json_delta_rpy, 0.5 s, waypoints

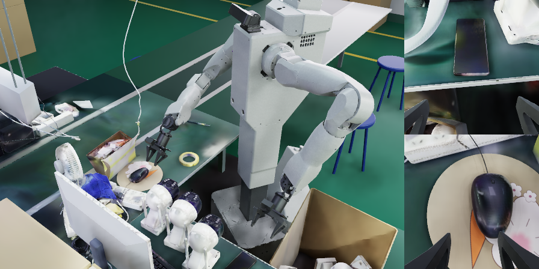R 590 15 73, 60 36 -72, 52 -85 1, 48. L 292 609 92, 71 37 -60, 46 -89 0, 89. Camera 888 1561 1298, -28 -78 -56, -94 34 0

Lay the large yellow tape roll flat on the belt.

{"right": {"position": {"x": -81.0, "y": -1.5, "z": 4.1}, "rotation": {"roll": 1.0, "pitch": -0.2, "yaw": 0.3}, "grip": 0.55}, "left": {"position": {"x": -0.1, "y": 0.0, "z": 0.2}, "rotation": {"roll": 0.2, "pitch": 0.3, "yaw": 0.3}, "grip": 1.00}}
